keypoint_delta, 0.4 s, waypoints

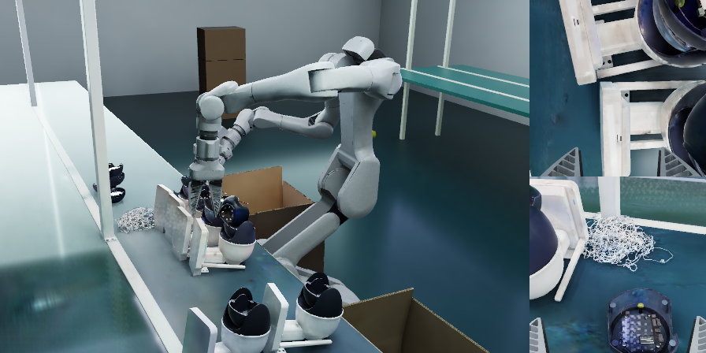R -269 757 2121, -58 53 -62, -73 1 69, 117. L -189 679 1535, -8 100 -4, 95 9 30, 61. Camera 875, 0 34 94, 100 0 0

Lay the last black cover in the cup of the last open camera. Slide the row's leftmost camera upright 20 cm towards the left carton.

R473537510508512502501511508 L500500500504501501496500499
